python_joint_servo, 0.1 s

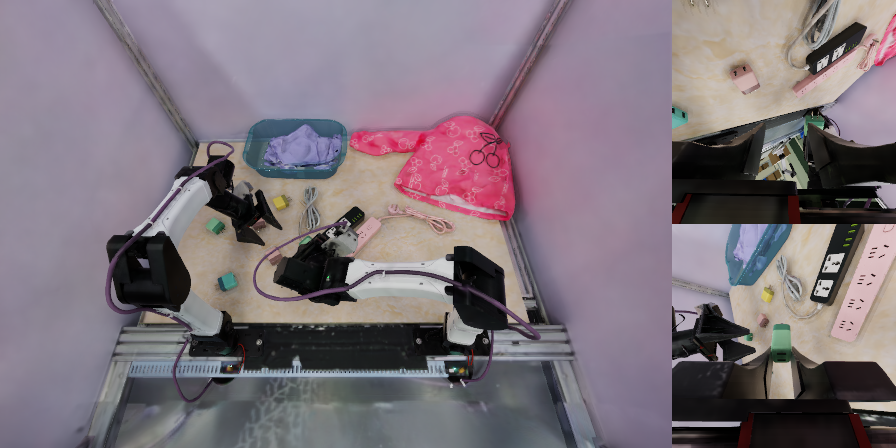R joints 78 99 72 -31 55 103, 211 80 154, 86 12 -50, -30 -68 -67, 27. L joints -2 94 75 -68 33 -27, 268 189 145, 2 -54 -84, 41 -77 50, 65. Camera -107 -21 856, 49 3 -87, 0 -100 -3
right.servo_j([1.354, 1.733, 1.256, -0.533, 0.966, 1.796])
right.gripper.move(0.027)
left.servo_j([-0.035, 1.645, 1.313, -1.182, 0.568, -0.477])
left.gripper.move(0.065)

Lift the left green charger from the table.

right.servo_j([1.281, 1.731, 1.361, -0.728, 0.794, 1.830])
right.gripper.move(0.012)
left.servo_j([0.044, 1.636, 1.363, -1.208, 0.413, -0.491])
left.gripper.move(0.066)
